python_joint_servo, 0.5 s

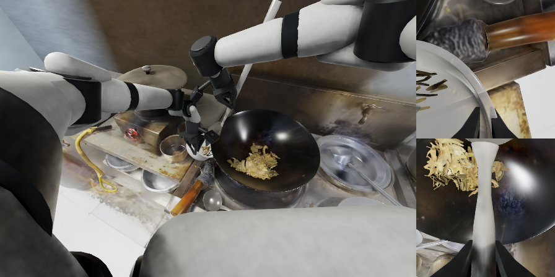R joints -91 9 -83 -82 -13 62 -95, 517 -29 364, 3 -40 -92, 100 5 1, 16. L joints -72 25 -88 -66 6 -11 -77, 461 110 179, -37 0 -93, -71 65 29, 7. Torso joints 689. Base. Camera 65 55 678, 68 0 -73, -3 -100 -3
right.servo_j([-1.587, 0.150, -1.456, -1.430, -0.224, 1.091, -1.664])
right.gripper.move(0.016)
left.servo_j([-1.255, 0.435, -1.538, -1.153, 0.112, -0.191, -1.343])
left.gripper.move(0.007)
torso.move(0.689)
base.move(0.000, 0.000, 0.000)

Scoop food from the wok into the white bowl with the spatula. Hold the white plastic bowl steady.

right.servo_j([-1.562, 0.482, -1.405, -1.659, -0.048, 0.997, -1.428])
right.gripper.move(0.000)
left.servo_j([-1.255, 0.435, -1.538, -1.152, 0.112, -0.191, -1.343])
left.gripper.move(0.000)
base.move(0.000, 0.000, 0.002)
